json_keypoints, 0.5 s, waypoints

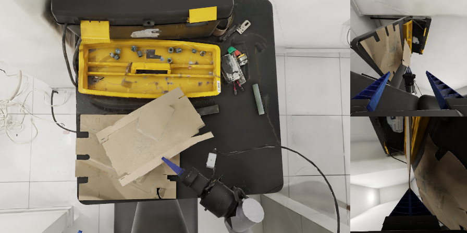R 215 -32 122, 63 74 -23, -21 -13 -97, 1. L 19 222 187, 90 -33 -29, 31 1 95, 102. Camera 304 5 851, 6 -9 -99, 0 -100 9
{"right": {"points": [139.5, -121.1, 150.1, 217.2, -30.7, 132.5, 212.8, -33.5, 111.8]}, "left": {"points": [-88.9, 261.6, 221.4, 37.7, 222.1, 245.4, 0.2, 220.9, 128.9]}}

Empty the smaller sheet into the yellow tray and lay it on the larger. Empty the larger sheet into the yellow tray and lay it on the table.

{"right": {"points": [89.1, -82.8, 128.1, 166.1, 8.0, 109.9, 162.0, 5.4, 90.5]}, "left": {"points": [-88.8, 261.4, 221.8, 38.0, 222.0, 245.8, -0.2, 220.8, 128.5]}}
